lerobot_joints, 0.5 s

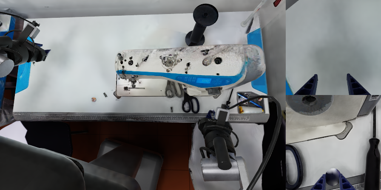R joints 23 -51 5 -121 -26 36 -67, 317 -363 45, 69 6 -72, 9 -100 1, 19. L joints -1 55 4 -111 43 68 92, 403 417 109, 54 4 -84, -28 -93 -22, 40. Camera 208 -150 843, 13 12 -98, 26 -96 -8
{"right_j1.pos": 23.4, "right_j2.pos": -51.2, "right_j3.pos": 4.9, "right_j4.pos": -121.2, "right_j5.pos": -26.4, "right_j6.pos": 36.2, "right_j7.pos": -67.5, "right_grip.pos": 18, "left_j1.pos": -1.2, "left_j2.pos": 55.1, "left_j3.pos": 3.8, "left_j4.pos": -111.3, "left_j5.pos": 42.6, "left_j6.pos": 68.2, "left_j7.pos": 91.7, "left_grip.pos": 39}

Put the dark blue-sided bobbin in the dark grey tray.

{"right_j1.pos": 11.7, "right_j2.pos": -45.1, "right_j3.pos": -7.4, "right_j4.pos": -109.9, "right_j5.pos": -26.2, "right_j6.pos": 46.9, "right_j7.pos": -82.7, "right_grip.pos": 0, "left_j1.pos": -1.2, "left_j2.pos": 55.1, "left_j3.pos": 3.8, "left_j4.pos": -111.3, "left_j5.pos": 42.6, "left_j6.pos": 68.2, "left_j7.pos": 91.7, "left_grip.pos": 39}
